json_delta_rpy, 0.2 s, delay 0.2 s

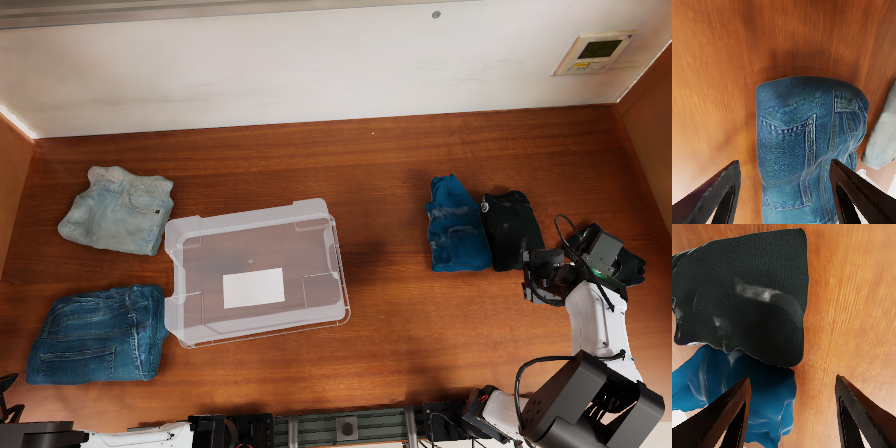R 282 -397 96, 43 3 -90, -90 -2 -43, 55. L 103 633 110, 50 0 -87, 87 2 50, 61. Camera 59 13 955, 38 -1 -92, -6 -100 -1

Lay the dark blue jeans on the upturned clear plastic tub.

{"right": {"rotation": {"roll": -0.1, "pitch": -0.1, "yaw": 0.0}}, "left": {"position": {"x": 4.7, "y": 0.7, "z": -14.1}, "rotation": {"roll": 0.3, "pitch": 0.0, "yaw": 0.0}, "grip": 0.62}}
